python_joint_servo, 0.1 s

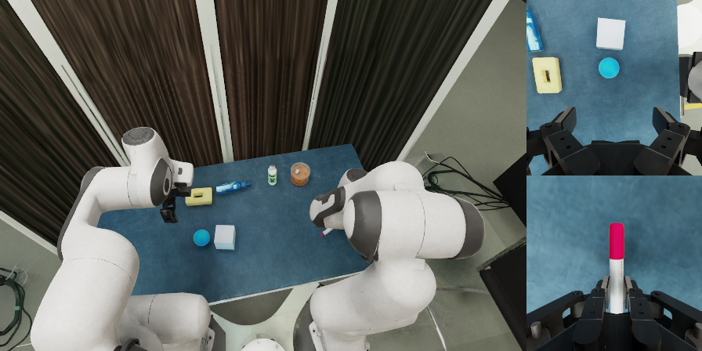R joints 0 -2 -9 -165 0 163 3, 346 -304 64, 1 0 -100, -85 -53 -1, 15. L joints 0 -41 0 -155 -1 112 45, 323 246 301, -2 -1 -100, -100 0 2, 85. Camera -140 -4 1143, 56 -3 -83, -6 -100 -1
right.servo_j([0.002, -0.041, -0.157, -2.884, 0.004, 2.848, 0.060])
right.gripper.move(0.015)
left.servo_j([-0.002, -0.721, -0.007, -2.698, -0.018, 1.962, 0.792])
left.gripper.move(0.085)

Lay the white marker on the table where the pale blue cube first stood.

right.servo_j([0.017, -0.069, -0.170, -2.901, -0.037, 2.834, 0.106])
right.gripper.move(0.000)
